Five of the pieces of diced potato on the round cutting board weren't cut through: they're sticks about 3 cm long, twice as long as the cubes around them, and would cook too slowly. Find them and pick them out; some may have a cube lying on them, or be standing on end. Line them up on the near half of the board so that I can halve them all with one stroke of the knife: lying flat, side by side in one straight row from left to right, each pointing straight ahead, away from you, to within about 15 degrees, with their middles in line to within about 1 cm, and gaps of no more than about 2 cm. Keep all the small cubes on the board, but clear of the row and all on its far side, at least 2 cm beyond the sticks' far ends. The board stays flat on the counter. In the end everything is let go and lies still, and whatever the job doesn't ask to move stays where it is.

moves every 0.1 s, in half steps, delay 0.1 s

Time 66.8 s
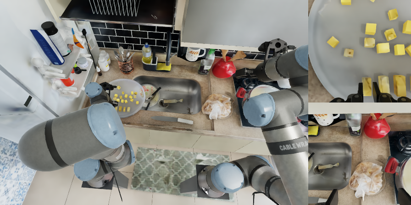C559 R600635366503587550600501491088 L430728383502597523600500492018

L498376466478500503540
L498394466478500503540
L501426474484500501540
L499452484490500501540
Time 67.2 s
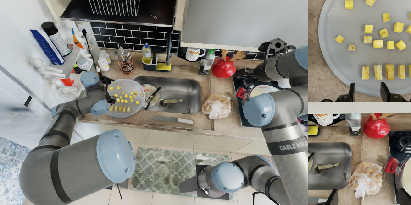C559 R600635366503587550600501491088 L430714379501599515600500492058

L499474490494500500531
L500486496498500500530
L500492498500500500527
L500494500500500500516
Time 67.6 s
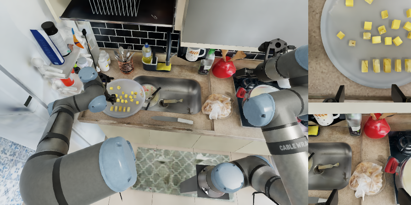C559 R600635366503587550600501491088 L430712378501599512600500492085

hold
hold
hold
hold
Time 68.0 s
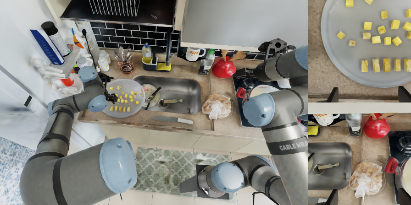C559 R600635366503587550600501491088 L430711378501599512600500492088

hold
hold
hold
hold
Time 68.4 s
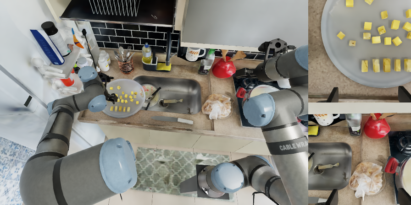C559 R600635366503587550600501491088 L430711378501599512600500492088

hold
hold
hold
hold
